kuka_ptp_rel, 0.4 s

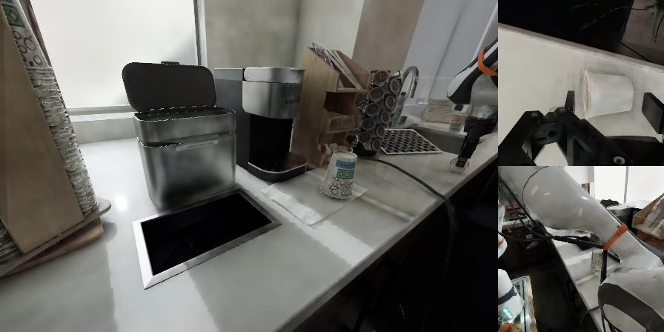R joints -26 31 -31 -106 18 137 -77, 375 -547 41, 1 -10 -99, -18 98 -10, 70. Camera 265 487 313, 74 -53 -42, -57 -82 3

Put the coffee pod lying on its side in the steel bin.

PTP_REL {A1 -0.06, A2 0.08, A3 0.10, A4 0.07, A5 -0.02, A6 0.04, A7 0.06}
GRIP(69.5)
